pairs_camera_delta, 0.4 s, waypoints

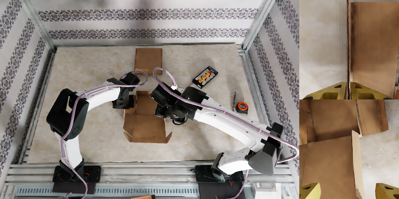R 71 53 839, -13 14 98, 96 28 8, 49. L -124 30 1054, -4 29 96, 100 4 3, 1. Camera 966, -2 -50 -87

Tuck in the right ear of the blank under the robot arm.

R: position x=+28 y=+46 z=-63 rotation rx=-7.8 ry=-3.5 rz=+9.8 grip=+1 | L: position x=+1 y=-3 z=+1 rotation rx=+1.1 ry=+0.1 rz=+0.1 grip=-1
